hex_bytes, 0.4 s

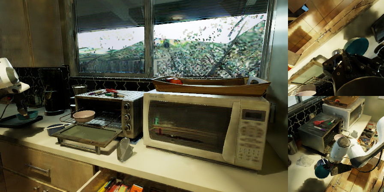R -692 287 917, 8 95 29, -51 -21 83, 3. Camera 437, 0 18 98, 100 1 0

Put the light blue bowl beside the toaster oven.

8C276FB4B80780281AFFE
